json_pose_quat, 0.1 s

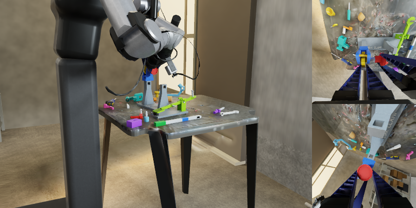R 315 75 187, 15 75 -65, -91 -15 -38, 41. L 295 130 211, 0 0 -100, 20 -98 0, 16. Camera -218 -1180 325, 39 90 -22, 92 -40 0
{"right": {"position": [0.315, 0.075, 0.187], "rotation": [0.382, -0.739, 0.528, 0.172], "gripper": 0.041}, "left": {"position": [0.295, 0.130, 0.211], "rotation": [0.000, -0.995, -0.101, 0.001], "gripper": 0.016}}

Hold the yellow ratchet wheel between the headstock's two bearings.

{"right": {"rotation": [0.382, -0.738, 0.529, 0.172], "gripper": 0.000}, "left": {"position": [0.295, 0.131, 0.211], "rotation": [0.000, -0.995, -0.102, 0.001], "gripper": 0.025}}
